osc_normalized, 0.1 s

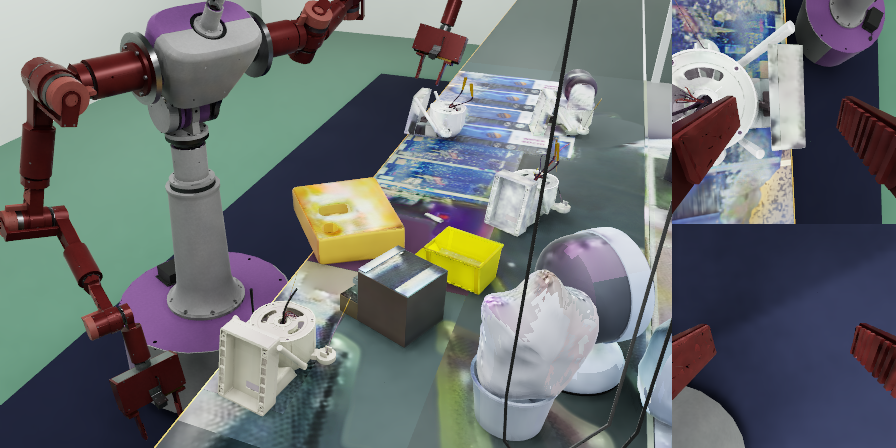R 442 -410 -381, 32 -1 -95, -1 -100 1, 92. L 223 792 184, -2 -41 -91, -91 -37 19, 64. Base. Camera 1585 -885 849, -64 59 -50, 68 73 0

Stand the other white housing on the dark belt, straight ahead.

[0.000, 0.000, 0.000, 0.000, 0.000, 0.000, -1.00, 0.000, 0.000, 0.000, 0.000, 0.000, 0.000, -0.40, 0.000, 0.000, 0.000]
